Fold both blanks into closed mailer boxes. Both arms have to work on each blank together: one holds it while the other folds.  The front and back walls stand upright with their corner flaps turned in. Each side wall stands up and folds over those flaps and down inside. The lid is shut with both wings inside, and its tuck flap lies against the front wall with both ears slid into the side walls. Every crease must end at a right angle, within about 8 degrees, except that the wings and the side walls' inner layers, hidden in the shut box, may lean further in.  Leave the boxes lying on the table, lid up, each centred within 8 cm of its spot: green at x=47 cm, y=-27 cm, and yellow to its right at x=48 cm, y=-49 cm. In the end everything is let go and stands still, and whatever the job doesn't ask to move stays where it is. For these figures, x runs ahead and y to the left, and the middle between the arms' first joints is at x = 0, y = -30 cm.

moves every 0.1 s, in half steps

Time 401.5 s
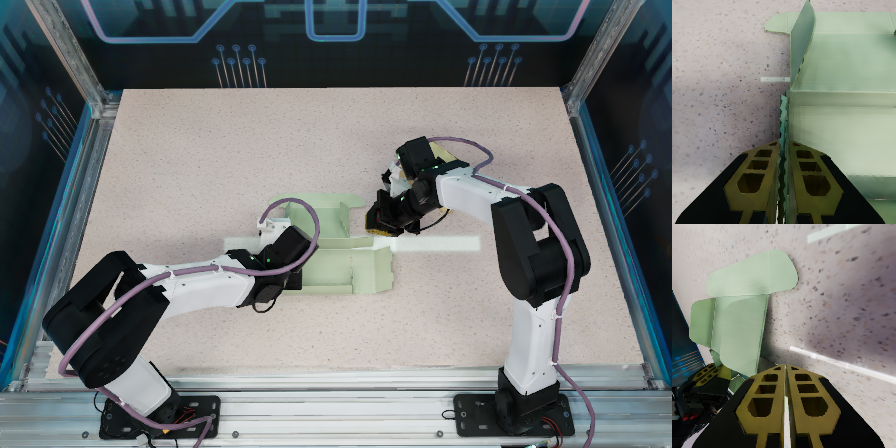C560 R518731381442581506581558498000 L472733364499582557600501500006

R500504500
R501504499
R501504499
R501502499
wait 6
R498502484
R495500470
R495496465
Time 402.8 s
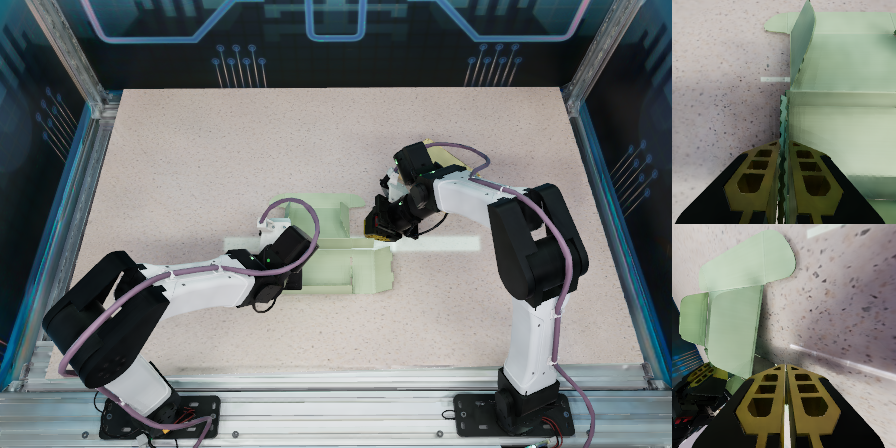C560 R518733379442582504581558497000 L472733364499582557600501500006

R497482472
R496466476509502503500
R495456473513502504500
R496456479513502504500
R493460482514502503500
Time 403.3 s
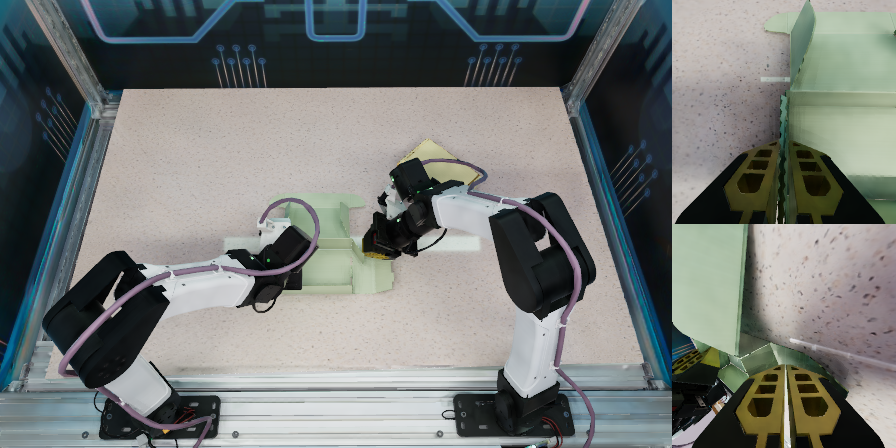C560 R517735369443582500582557495000 L472733364499582557600501500006

R491466489514504503500
R493470487513504501500
R496470499513504501500
R496468507513504501500
R496468507513504501500
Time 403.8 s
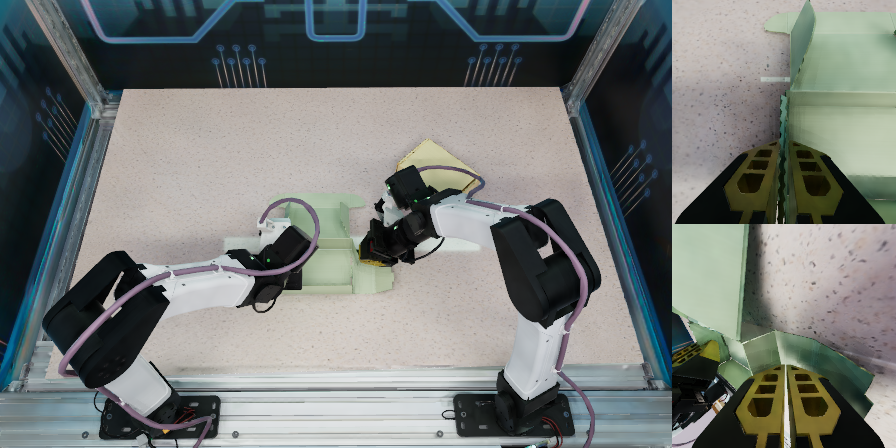C560 R515734365442582500582557495000 L472733364499582557600501500006

R493470501513502501500
R494470500513502501500
R494470503513502501500
R496470507513504501500
R496470510513504501500
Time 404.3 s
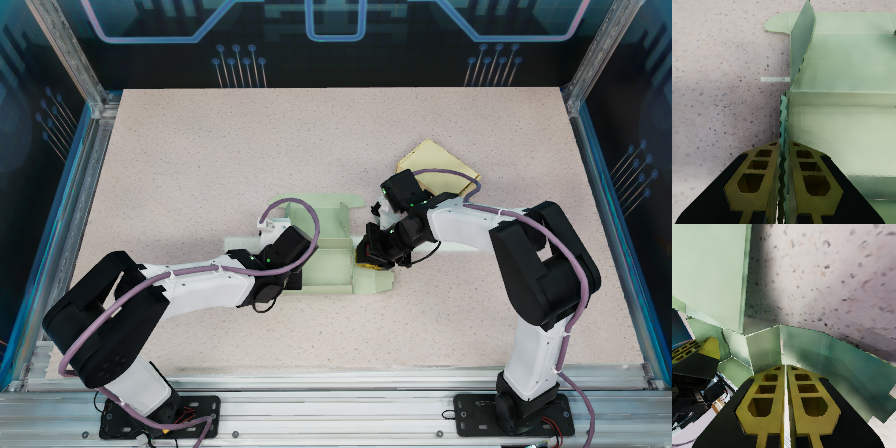C560 R513734363442582500582557495000 L472733364499582557600501500006

R497468511513504501500
R502468513513504501500
R503468514513504501500
R503468514513502501500
R503468514513502501500
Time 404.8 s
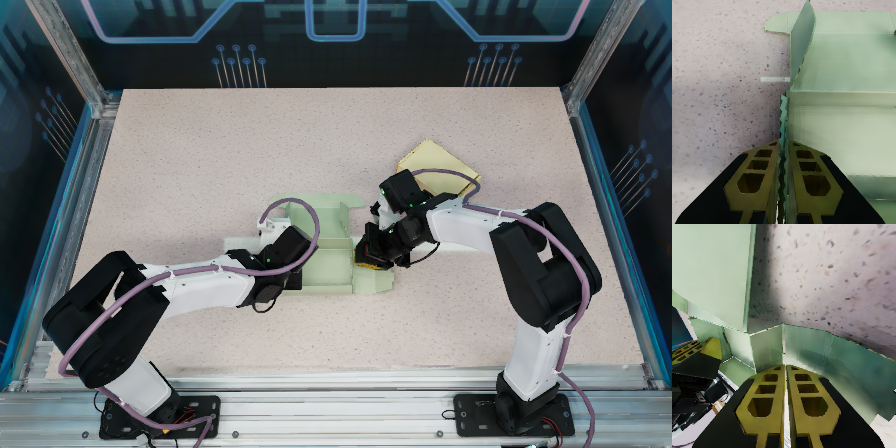C560 R513733363442582501582558495000 L472733364499582557600501500006

R503474511513502501500
R503484508508502500500
R503498503
R501504501
R501504499
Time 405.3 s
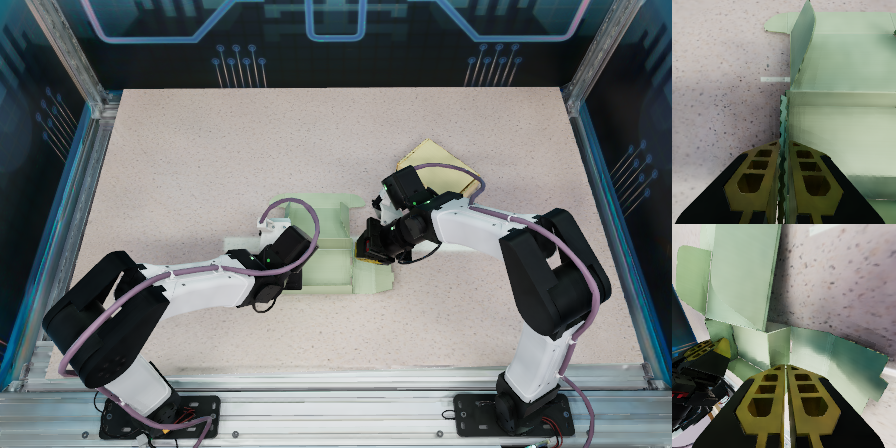C560 R513730365442581506581558498000 L472733364499582557600501500006

hold
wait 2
R520484491501500499510
R541466484501502496510
R556446477503504497530
R565432474504502496523
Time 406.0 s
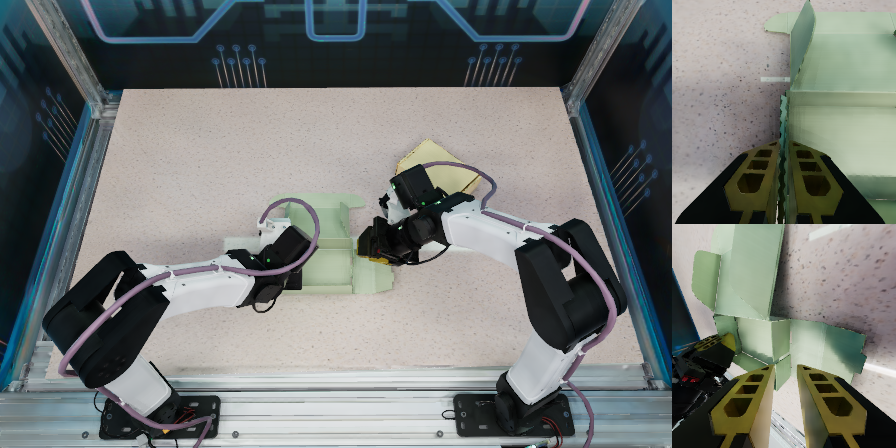C560 R517724363442581510581559498026 L472733364499582557600501500006

R561456475500500494535
R549486475496498493523
R539510474490496493512
R535516476490496493500
R531508480493494496500
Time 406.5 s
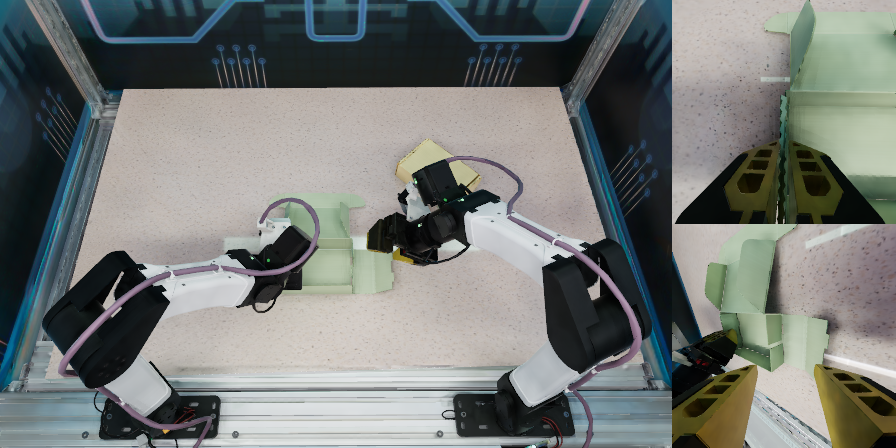C560 R524720362443581512582557497055 L472733364499582557600501500006

R527502484494494497500
R524498484496494499500
R517498483494494500500
R511498483494494500500
R507498482493496501500
